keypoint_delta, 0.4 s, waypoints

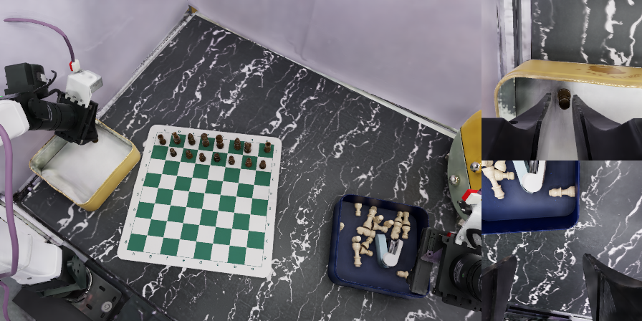R 321 611 45, 8 95 31, 97 0 -26, 69. L -369 730 397, 27 84 47, 88 -1 -48, 21. Camera 768, -1 92 40, 100 1 0

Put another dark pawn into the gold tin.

R500500500495500501504500499 L501498501501498504509497501
